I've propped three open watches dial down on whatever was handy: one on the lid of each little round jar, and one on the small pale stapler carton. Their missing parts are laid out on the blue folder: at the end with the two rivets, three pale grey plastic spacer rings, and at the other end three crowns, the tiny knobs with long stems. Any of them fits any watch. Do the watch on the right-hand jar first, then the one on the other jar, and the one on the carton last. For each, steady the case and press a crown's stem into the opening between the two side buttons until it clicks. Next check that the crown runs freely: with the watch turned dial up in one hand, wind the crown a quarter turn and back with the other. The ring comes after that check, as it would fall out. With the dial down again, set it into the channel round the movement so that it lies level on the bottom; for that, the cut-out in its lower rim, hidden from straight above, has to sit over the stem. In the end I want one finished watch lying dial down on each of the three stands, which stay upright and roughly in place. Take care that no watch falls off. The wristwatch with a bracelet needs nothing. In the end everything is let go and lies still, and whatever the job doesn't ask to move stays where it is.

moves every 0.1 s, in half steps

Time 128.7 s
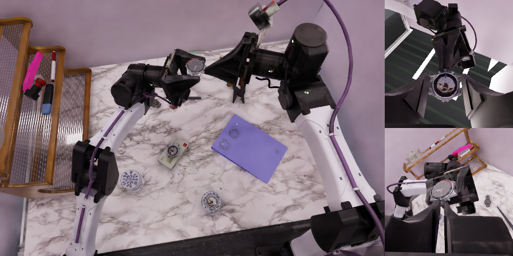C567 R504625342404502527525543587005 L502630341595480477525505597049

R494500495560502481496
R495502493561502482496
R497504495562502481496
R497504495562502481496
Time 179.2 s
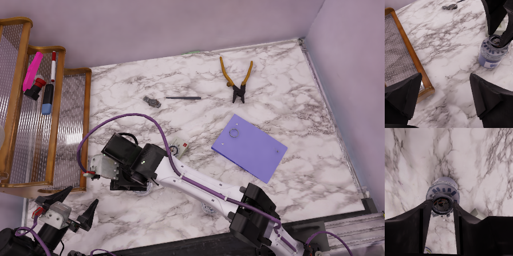C567 R450700292450586496494501600033 L418688280537520591590515460077

R506496498
R504496499
R504496499
hold
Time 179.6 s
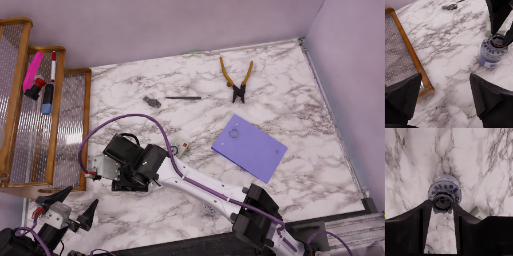C567 R452699291450587496494502600033 L418688280537520591590515460077

hold
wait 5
R497500502
R497500502
hold
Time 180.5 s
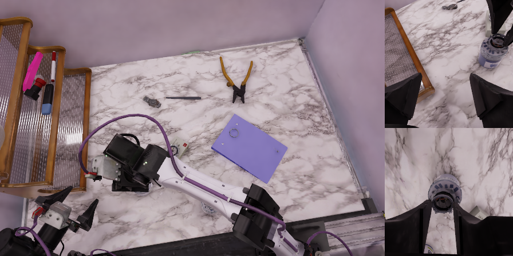C567 R452699291450587496494502600033 L418688280537520591590515460077

hold
hold
hold
hold
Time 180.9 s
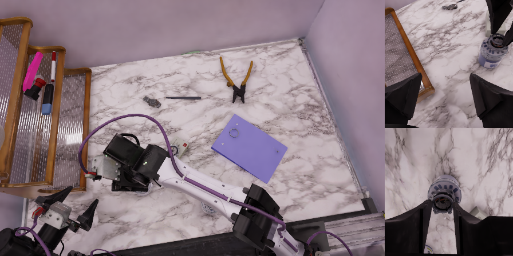C567 R452699291450586496494501600033 L418688280537520591590515460077

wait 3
R500502500
R502504499
R502504499
R503506501
hold
R499500503
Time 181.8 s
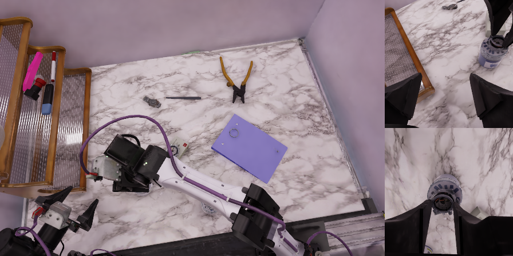C567 R452700291450587496494502600033 L418688280537520591590515460077

R498500501
hold
R500498500
hold
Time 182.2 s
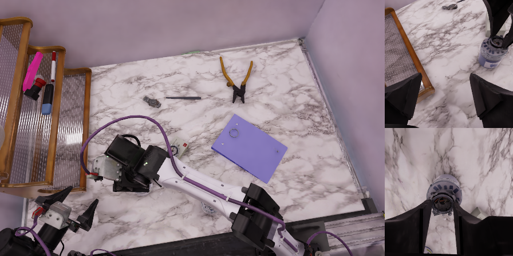C567 R452701291450587496494501600033 L418688280537520591590515460077

hold
R498496501
hold
hold
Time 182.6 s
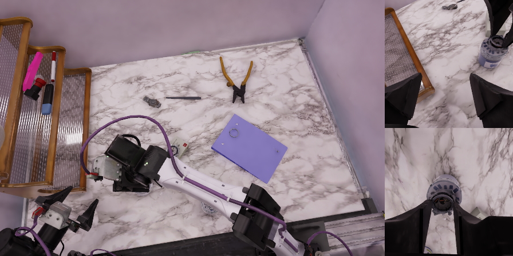C567 R452700291450586496494501600033 L418688280537520591590515460077

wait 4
R502502499
R503502501
R503504501
R504504499
R504504499
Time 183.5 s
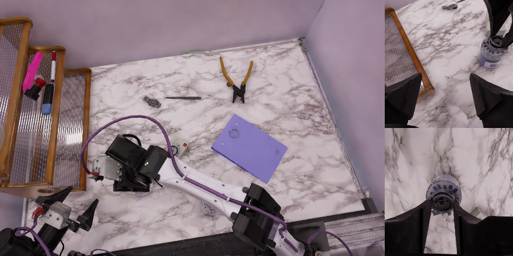C567 R452701291450586496494501600033 L418688280537520591590515460077

R503504498
hold
R502502499
hold
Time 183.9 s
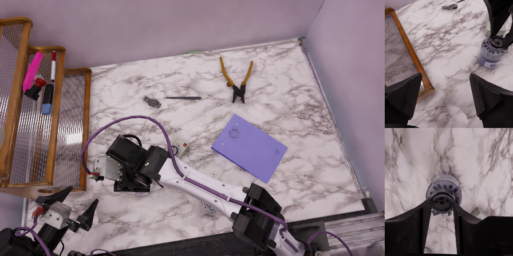C567 R452701291450586496494501600033 L418688280537520591590515460077

hold
hold
hold
hold
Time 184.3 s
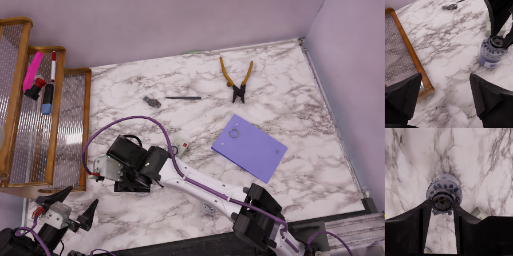C567 R453701291450586496494501600033 L418688280537520591590515460077

R502500499500502500514
R502500499500502500508
R500500500500502500506
hold
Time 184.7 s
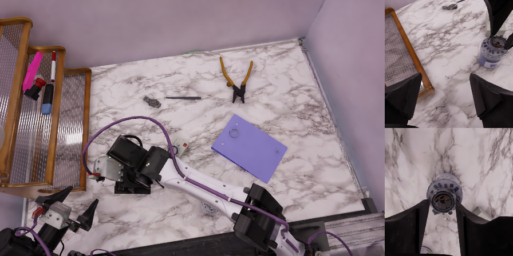C567 R453701291450586496494501600042 L418688280537520591590515460077

hold
hold
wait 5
R498500501500500500540
R498500501500500500540
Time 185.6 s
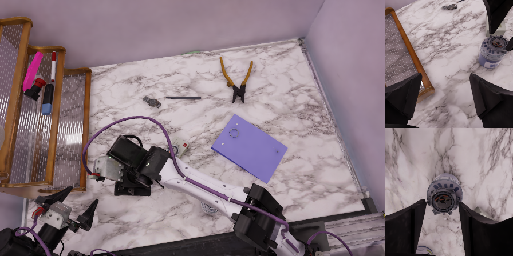C567 R453701291450586496494501600052 L418688280537520591590515460077

R498500501500500500533
R498500501500500500506
hold
hold
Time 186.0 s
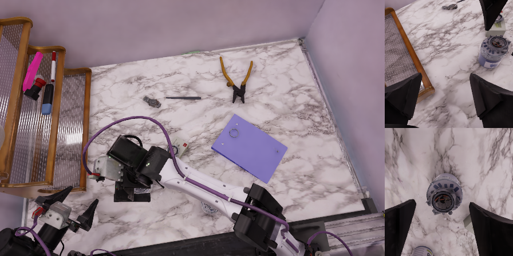C567 R453701291450586496494501600085 L418688280537520591590515460077

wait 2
R498504501
R500506500
R500512500
R498518501
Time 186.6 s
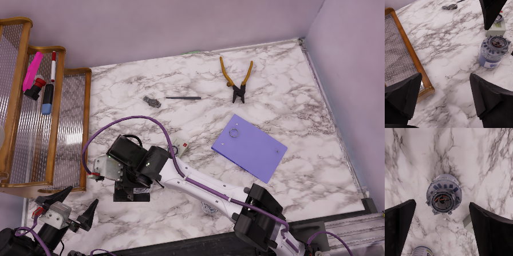C567 R452701291449586496494501600085 L418688280537520591590515460077

R498522501
R497528499
R497534499
R499542498
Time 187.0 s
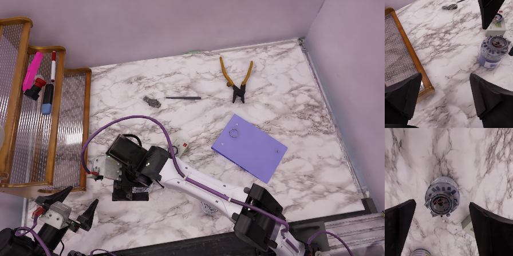C567 R451700292447585497494500600085 L418688280537520591590515460077

R501548497497500495500
R504554495497500492500
R505560494496500491500
R507564493495500489500
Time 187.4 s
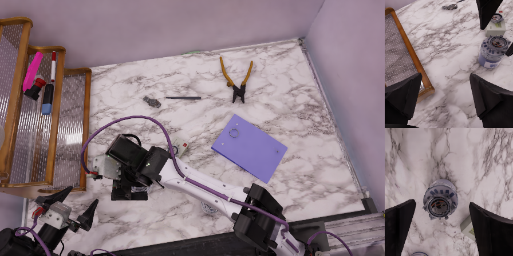C567 R450701293446584498495499600085 L418688280537520591590515460077

R508562494495500489500
R510564493495500489500
R510558493495500489500
R512556492495500489500
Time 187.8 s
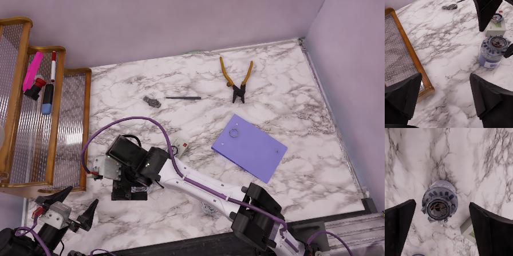C567 R450702293446584498495499600085 L418688280537520591590515460077

R511552495495500489500
R510550493495500489500
R512552492495500489500
R512550492495500489500
R513544494496500491500
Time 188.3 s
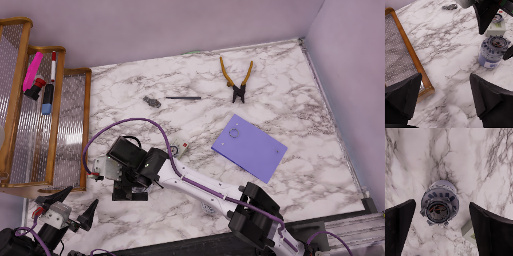C567 R450706292448585497495500600085 L418688280537520591590515460077

R509530496497500492500
R503512498
hold
R498494501
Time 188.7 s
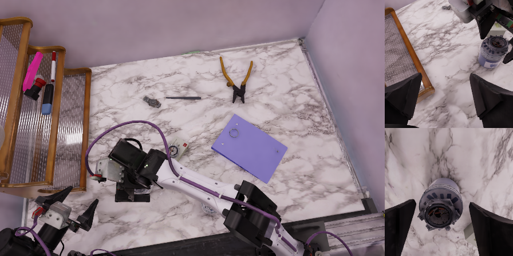C567 R451709292450587496495502600085 L418688280537520591590515460077

R498494501
R498494501
R498494501
R498494501
R498494501
R498494501
R498494501
R498494501
R498494501
R498494501
R498494501
R498494501
R498494501
R498494501
R498494501501500502471
R498494501501500502471
R498494501501500502479
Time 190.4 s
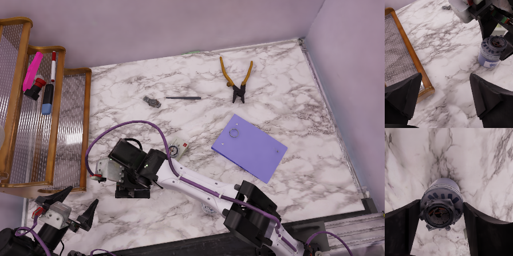C567 R451709292450587496495501600065 L418688280537520591590515460077

R498494501501500502493
R498494501499500503493
R498494501499500503493
R497496499
R495494496
R494494495
R491494494
R488494494
R484494491
R480494489
R479496488
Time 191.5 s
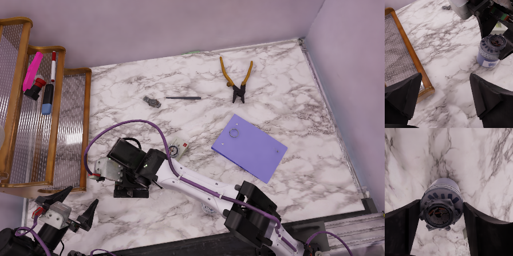C567 R450708292449586497495501600065 L418688280537520591590515460077

R481504484
R483510483
R485518481497500495490
R483522483497500492490
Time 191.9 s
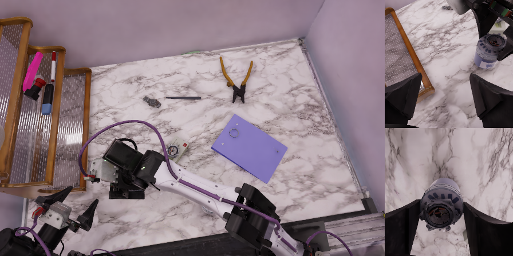C567 R447705291447584497495500600065 L418688280537520591590515460077

R485526481497500492490
R489532481496500491490
R495536479495502489490
R492534481495502489490
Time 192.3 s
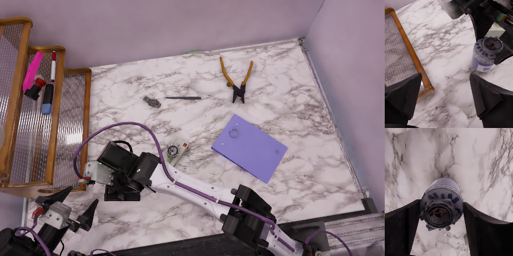C567 R444705290446584497494499600064 L418688280537520591590515460077

R490530482496502491490
R492530481496502491490
R497530482496500491490
R499530484498500489490
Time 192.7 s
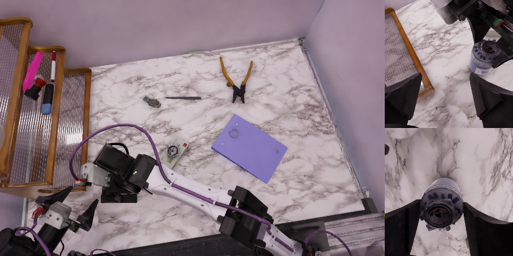C567 R442705288446584497494500600064 L418688280537520591590515460077

R501532487498500489490
R502532489498502489490
R505532489496502491490
R506532491496502491490
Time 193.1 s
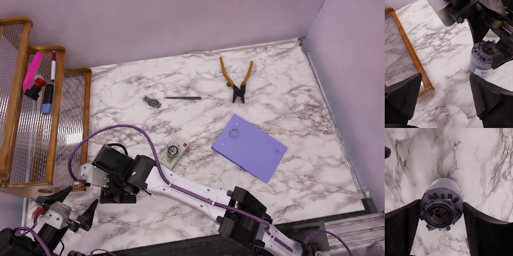C567 R442705288446584498495499600064 L418688280537520591590515460077

R506530491496500491490
R506532491496500491490
R506528491496500491490
R504520492497500492490
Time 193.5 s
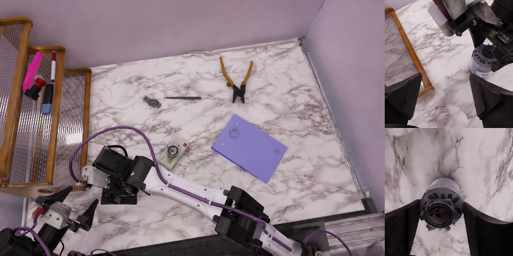C567 R442708288448586497495501600064 L418688280537520591590515460077

R501506494
R499494498
R498494501
hold
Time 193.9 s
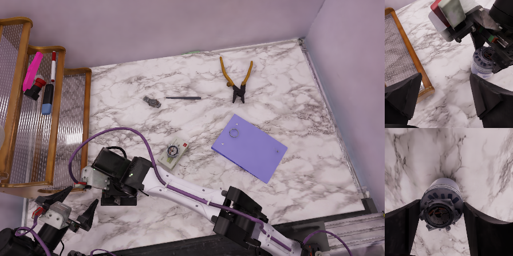C567 R442709287450587496495502600064 L418688280537520591590515460077

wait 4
R501502502
hold
R501504502
R501506502
R501506502501500502522
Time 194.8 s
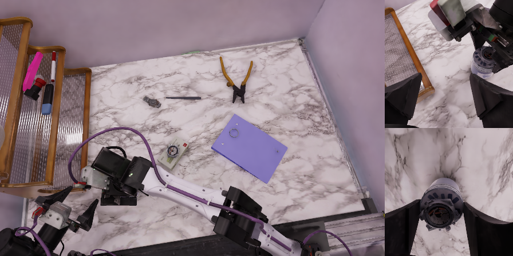C567 R442708287450586496495502600064 L418688280537520591590515460077

R501506502501500502522
R501506502501500502519
R503506501
R503506501
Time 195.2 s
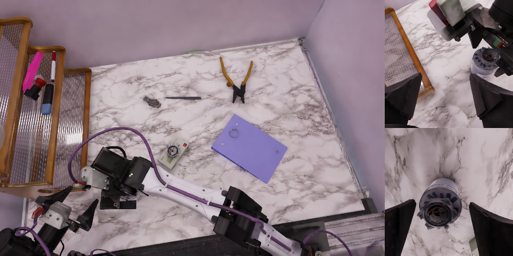C567 R442709287449586496495501600085 L418688280537520591590515460077

R504506499
hold
R501492502
R499482503
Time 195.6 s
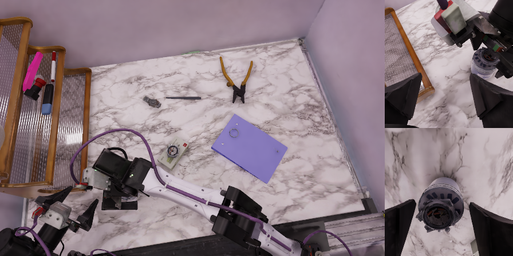C567 R443711287450587496495502600085 L418688280537520591590515460077

R499466503
R499454503
R501438502
R502426503
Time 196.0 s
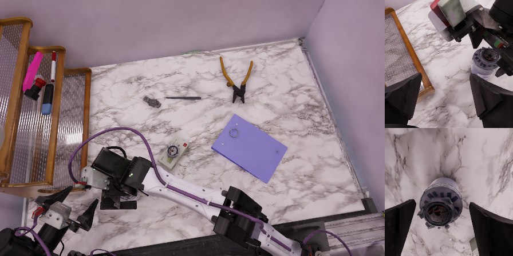C567 R442708287450586496495501600085 L418688280537520591590515460077

R507424503
R512428504
R521432505
R528438505497502495500
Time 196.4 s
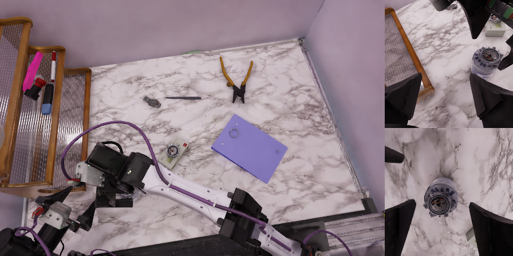C567 R441699287448585497495500600085 L418688280537520591590515460077

R552452512494502495460 L507492503501506502500
R576460525492502496460 L514484503501512502500
R598470532490504500460 L525466507502520503500
R604468535491504504481 L534448513505530507500
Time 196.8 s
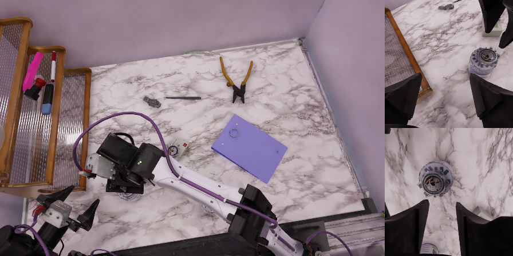C567 R452697291452588496499505600038 L420687281541521589588514455077

R588464529492500510486 L537438515506532508500
R571464529495498518495 L537436518507534507500
R567472527496498519500 L535438519507534507500
R573480525496500519500 L535438522510534508500
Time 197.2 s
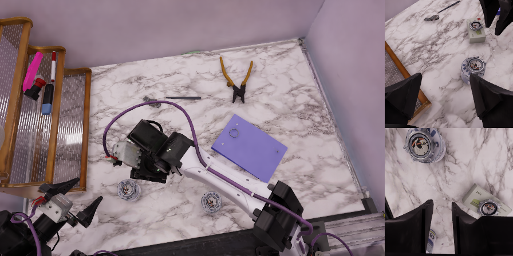C567 R465695296450586495503508600029 L425680283554522582581514443077

R550478519500498517500 L527448518510528508500
R546476521501498519500 L530450518512528506500
R549478522502498520500 L533446523512532506500
R568486521499500520500 L542438529513538505500
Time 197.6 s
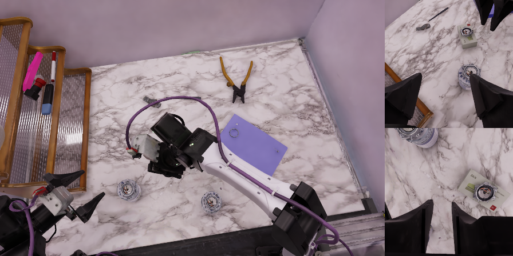C567 R475695299445584496506509599029 L429675286564522574572515433077

R554482519500500517500 L531446524512530504500
R550480524504502519500 L531452527512528504500
R551484521505502521500 L535452529514530503500
R567492517503504522500 L545444537515538504500
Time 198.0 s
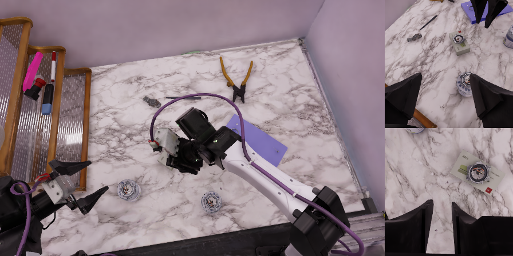C567 R488696303441580499512510599029 L434670290575523562560515422077

R550488516504502519500 L533450531517530503500
R550484524506504520500 L535462537514528503500
R549488522508502522500 L541470538511530502500
R566498518506504523500 L553460546514536503500
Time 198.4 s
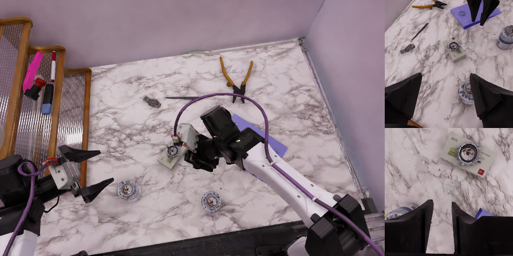C567 R497696306436577504517509598029 L438668295582523553551514415077

R553494517505504518500 L540462540514530500500
R552492520508504519500 L543478541512530499500
R550492519511504519500 L552484540511532498500
R566502518509508520500 L565488552511538498500
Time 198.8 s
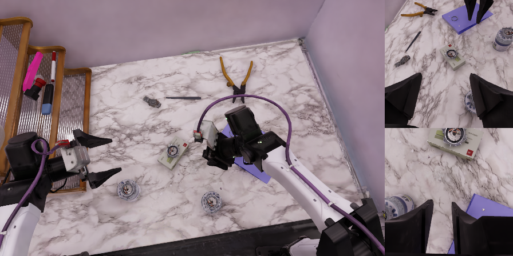C567 R510698310432573511525508596029 L446668304589524539536513408077

R552498515509506516500 L551488538511530498500
R549496517510506518500 L549496536511526498500
R549498517513506518500 L556500535509528496500
R565504516512508521500 L571508543508534494500
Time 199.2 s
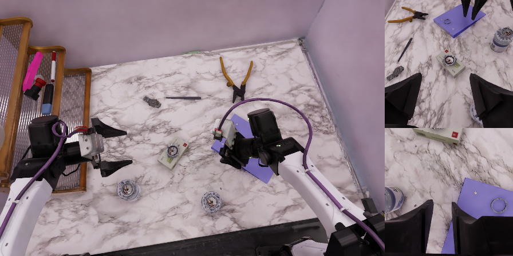C567 R519700312430569518532507595029 L452671309593524529527512404077

R552500515511506516500 L556506535507528495500
R549498517513506515500 L553514527505524494500
R549502517513506515500 L555514523505524494500
R565508516514510517500 L567522527504528492500
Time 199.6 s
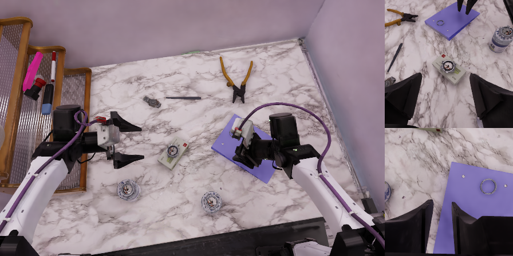C567 R530702315429565528540505592029 L460677314595525517516508402077

R553506514512510514500 L556518522505524494500
R551504514512508514500 L553524517504522495500
R549502515515506514500 L555524513504522492500
R562508516513510515500 L566532518504526492500
